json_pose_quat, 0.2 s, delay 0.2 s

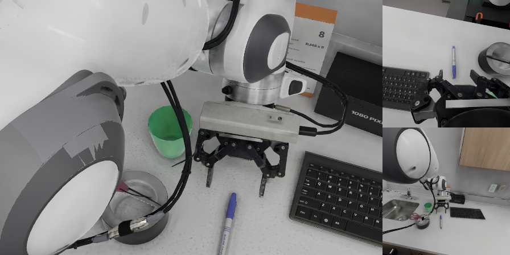R 499 -180 62, -47 -11 -88, -22 98 -1, 83. Camera 104 -285 789, 53 25 -81, 42 -91 0
{"arm": {"position": [0.499, -0.180, 0.062], "rotation": [0.246, 0.104, -0.963, 0.030], "gripper": 0.083}}

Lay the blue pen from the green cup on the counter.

{"arm": {"position": [0.498, -0.179, 0.100], "rotation": [0.247, 0.104, -0.963, 0.027], "gripper": 0.086}}
